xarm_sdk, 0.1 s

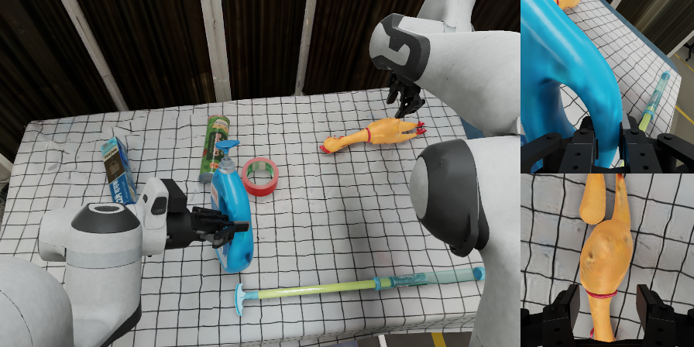R 697 -387 159, 0 0 -100, -99 -17 0, 45. L 375 44 213, 17 -87 -46, -73 -43 53, 13. Camera 120 20 851, 50 -4 -87, -8 -100 0
right.set_servo_cartesian([697.5, -387.3, 158.6, 179.9, 0.0, -80.2])
right.set_gripper_position(446)
left.set_servo_cartesian([375.3, 44.2, 212.9, 131.0, -45.1, -20.3])
left.set_gripper_position(134)

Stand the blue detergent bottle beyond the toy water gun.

right.set_servo_cartesian([697.4, -387.4, 158.5, 179.9, -0.1, -80.1])
left.set_servo_cartesian([360.7, 30.9, 205.4, 131.1, -54.4, -22.4])
left.set_gripper_position(1)
